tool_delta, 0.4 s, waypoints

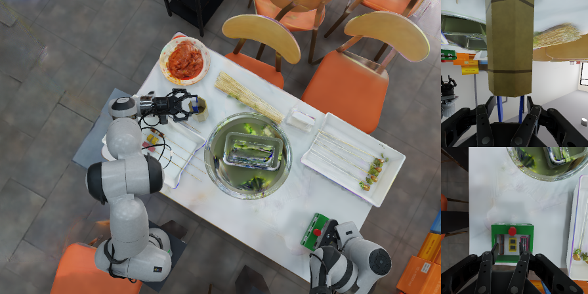R 407 1264 -177, -8 100 4, 47 0 88, 44. L -105 1299 360, 100 2 6, -6 0 100, 66. Camera 1475, 0 99 14, 100 0 0

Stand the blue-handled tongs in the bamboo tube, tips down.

R500500500500500500499 L500499500500501499499
